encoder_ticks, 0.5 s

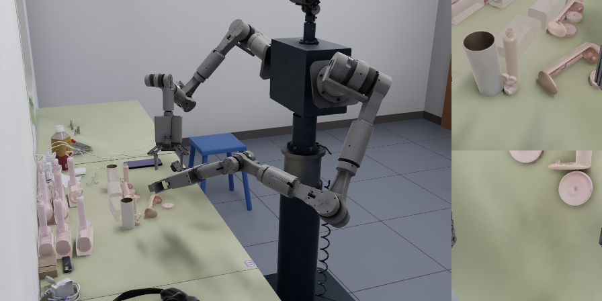R joints -54 83 74 -104 43 111 -18, 462 -153 117, 7 19 -98, 93 -36 0, 81. L joints 59 77 -50 -99 -39 33 -3, 542 80 169, 45 -78 -43, -87 -50 0, 81. Torso joints 103. Base. Camera 849 1607 846, -31 -89 -34, -95 33 0
1429,2989,2890,864,2541,3310,1846,81,2719,2929,1477,927,1609,2418,2017,81,103,0,0,2048

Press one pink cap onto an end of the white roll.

1429,2989,2890,864,2541,3310,1846,81,2719,2929,1477,927,1609,2418,2017,81,103,25,4,2048
